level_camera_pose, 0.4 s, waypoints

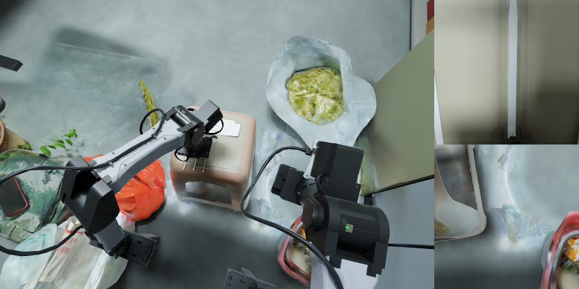R 199 514 109, 17 90 39, 94 -3 -35, 89. L -68 700 253, 2 100 7, 98 0 -20, 1. Camera 1199, 0 93 38, 100 0 0
R550629277517590539594497465089 L483675313502600507598500480001

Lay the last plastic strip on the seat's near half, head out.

R557626272515589542595499470094 L483676313501600507598501480000
